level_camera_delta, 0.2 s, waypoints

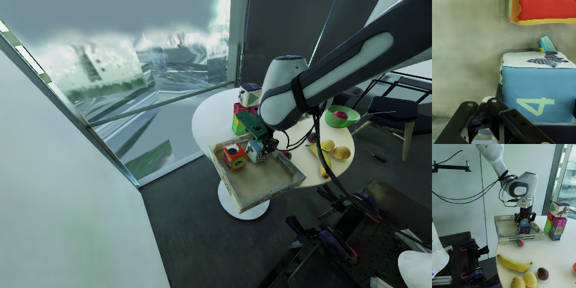R 184 448 407, 0 100 0, -39 0 92, 68. Camera 516, -1 72 69, 100 1 0

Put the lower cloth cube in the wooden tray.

R494502508500500500460
